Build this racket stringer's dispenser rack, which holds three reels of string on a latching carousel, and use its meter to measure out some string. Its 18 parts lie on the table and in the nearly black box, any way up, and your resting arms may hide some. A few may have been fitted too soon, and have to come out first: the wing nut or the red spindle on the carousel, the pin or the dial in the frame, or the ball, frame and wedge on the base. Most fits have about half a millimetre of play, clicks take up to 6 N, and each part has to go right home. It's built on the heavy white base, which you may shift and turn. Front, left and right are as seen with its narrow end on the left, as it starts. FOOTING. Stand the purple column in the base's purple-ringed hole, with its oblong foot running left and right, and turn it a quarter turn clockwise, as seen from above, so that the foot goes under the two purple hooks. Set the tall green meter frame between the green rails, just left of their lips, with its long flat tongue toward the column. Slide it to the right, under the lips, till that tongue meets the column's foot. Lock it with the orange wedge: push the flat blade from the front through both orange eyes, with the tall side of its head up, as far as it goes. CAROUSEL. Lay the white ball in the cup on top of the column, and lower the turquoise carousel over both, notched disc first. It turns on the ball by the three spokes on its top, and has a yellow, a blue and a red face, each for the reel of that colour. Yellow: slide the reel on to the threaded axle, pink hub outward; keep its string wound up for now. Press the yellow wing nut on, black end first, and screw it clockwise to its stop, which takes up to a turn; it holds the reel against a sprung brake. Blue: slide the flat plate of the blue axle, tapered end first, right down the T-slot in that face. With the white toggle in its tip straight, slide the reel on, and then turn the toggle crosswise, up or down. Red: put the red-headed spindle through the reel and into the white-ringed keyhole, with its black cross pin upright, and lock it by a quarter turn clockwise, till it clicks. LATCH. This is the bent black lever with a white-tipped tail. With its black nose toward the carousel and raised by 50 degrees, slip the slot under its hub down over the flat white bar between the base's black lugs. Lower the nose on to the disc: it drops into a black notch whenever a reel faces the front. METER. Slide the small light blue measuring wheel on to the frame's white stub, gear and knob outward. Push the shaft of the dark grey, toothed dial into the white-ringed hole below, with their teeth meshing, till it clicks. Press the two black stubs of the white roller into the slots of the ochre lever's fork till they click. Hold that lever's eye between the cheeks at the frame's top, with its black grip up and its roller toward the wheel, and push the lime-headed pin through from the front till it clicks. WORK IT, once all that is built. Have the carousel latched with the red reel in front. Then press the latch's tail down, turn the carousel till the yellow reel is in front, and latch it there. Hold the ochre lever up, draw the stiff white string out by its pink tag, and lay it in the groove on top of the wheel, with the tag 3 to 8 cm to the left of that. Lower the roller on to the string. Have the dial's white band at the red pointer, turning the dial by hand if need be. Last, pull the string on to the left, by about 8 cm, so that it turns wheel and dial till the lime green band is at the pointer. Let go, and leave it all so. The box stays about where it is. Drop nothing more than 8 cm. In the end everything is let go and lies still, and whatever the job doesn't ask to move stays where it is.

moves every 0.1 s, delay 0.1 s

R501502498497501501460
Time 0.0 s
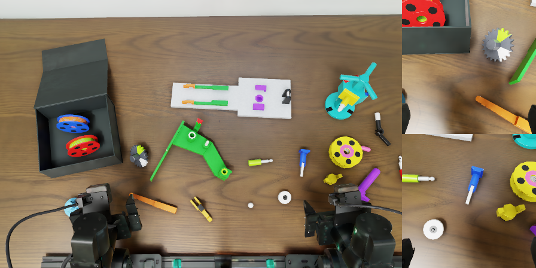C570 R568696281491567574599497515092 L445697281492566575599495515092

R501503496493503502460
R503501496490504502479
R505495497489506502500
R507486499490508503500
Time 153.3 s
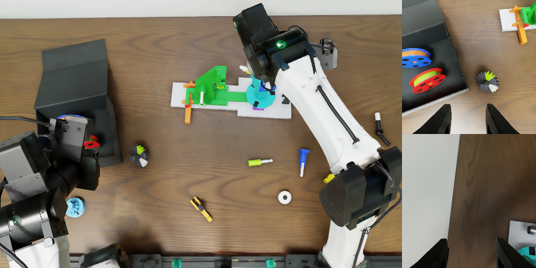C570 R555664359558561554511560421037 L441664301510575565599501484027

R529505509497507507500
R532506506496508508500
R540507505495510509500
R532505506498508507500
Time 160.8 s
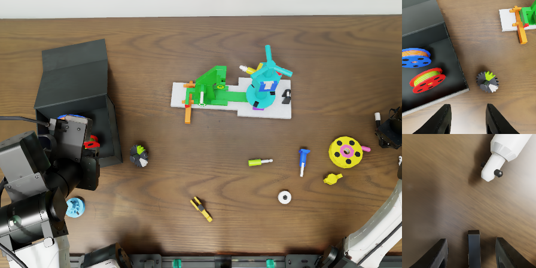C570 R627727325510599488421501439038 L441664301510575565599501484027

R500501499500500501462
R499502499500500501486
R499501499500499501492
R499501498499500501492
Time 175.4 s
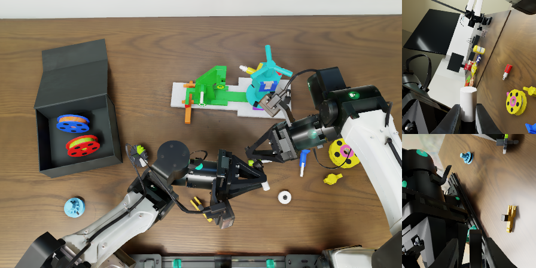C570 R522666301414548482536580548021 L530665285599504490492594466011

R528492518509500499500
R533490515509499499500
R528491514511499500500
R526500522517498500500
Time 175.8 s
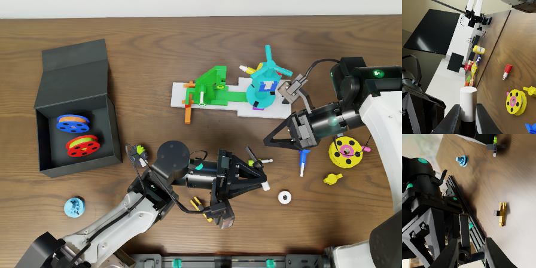C570 R531662306415550486538579547021 L530665285599504490492594466011

R525507527519498501500
R525510530518499501500
R525512531518500502500 L492496504499499500490
R525511533520500503500 L485492509
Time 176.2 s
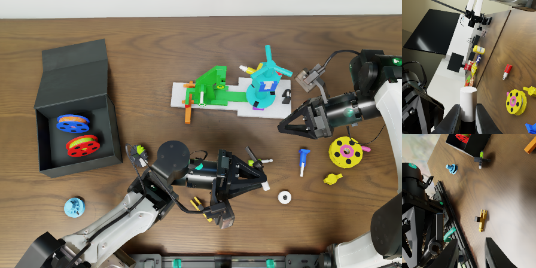C570 R538664314414551493538572558021 L530665285599504490492594466011

R526511534519501504500 L480489510499498501490
R526512533519501503500 L491490515496496502490
R526513533519501503500 L504492516495495503490
R527513532518502502500 L513497520493493505490
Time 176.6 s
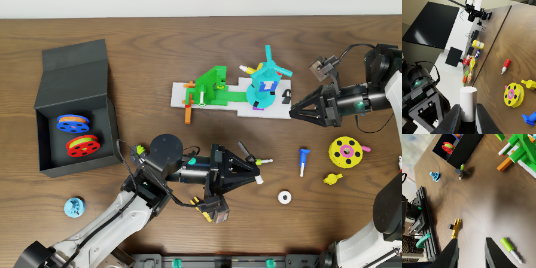C570 R546669325413550503538562569021 L527663288600506493491592463011

R528514532518502501500 L520502524490489507490
R528514531517502501500 L526503525490487508490
R528514530516501501500 L528502526490486507490
R529516530516501500500 L530503528491484508490
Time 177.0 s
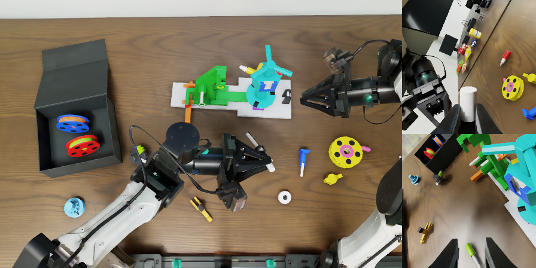C570 R555675336414549513539549578021 L533663294599513500488589455011

R529517530517501500500 L532506528490483509490
R526515526515501500500 L529506526491484508490
R526515526515501500500 L528508528492483509490
R527516527515501499500 L529510529492483510490
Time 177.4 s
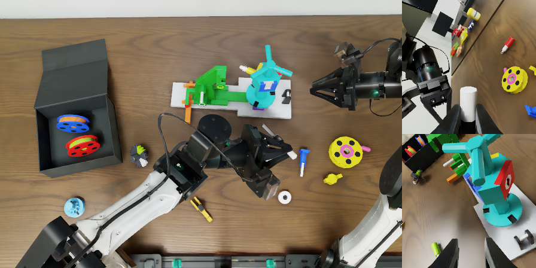C570 R563681345415548521541537584021 L544664301597523511487583447011

R526515524514501499500 L527510526493484509490
R527517524513501499500 L525512528494483509490
R528518526513500499500 L525515529494483510490
R526517524512500499500 L522514528495484509490
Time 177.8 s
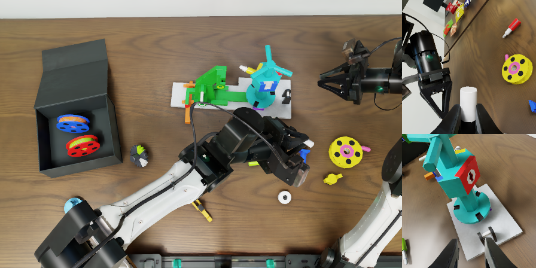C570 R571687354416547527542525587021 L554668308591534523485578440011

R528519523513501499500 L520516529496484509490
R529519523513501498500 L519517530496484509490
R531519523513502498500 L520518530496485509490
R528520520511502498500 L519521532496484510490
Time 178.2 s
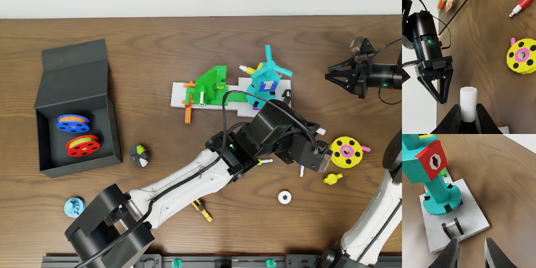C570 R579694362418546533543512589021 L561673316583545533486575435011

R525520516510501499500 L519522534497484511490
R521517512508501500500 L516520532498485510490
R515511507506501500500 L514521533499485510490
R510504503504501501500 L513522535500484510490
